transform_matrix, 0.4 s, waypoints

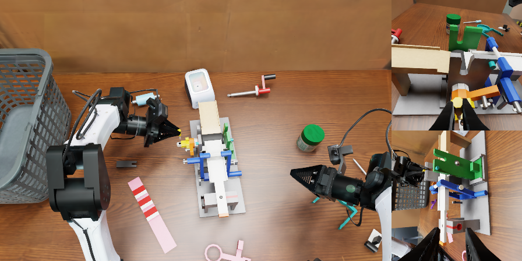R 249 -220 200, 47 75 -46, 3 -54 -84, 26. L 407 97 157, 2 -93 -36, -98 -8 16, 8. Camera 20 36 866, 48 0 -88, -2 -100 -1
right matrix: 0.881 0.025 0.472 0.249 -0.387 -0.536 0.751 -0.220 0.272 -0.844 -0.462 0.200; gripper: 0.026
left matrix: 0.176 -0.984 0.016 0.407 -0.348 -0.077 -0.934 0.097 0.921 0.159 -0.357 0.157; gripper: 0.008

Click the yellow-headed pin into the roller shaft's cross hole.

right matrix: 0.881 0.027 0.472 0.250 -0.386 -0.535 0.751 -0.220 0.273 -0.844 -0.461 0.200; gripper: 0.027
left matrix: 0.150 -0.988 0.024 0.399 -0.347 -0.075 -0.935 0.097 0.926 0.132 -0.354 0.150; gripper: 0.000
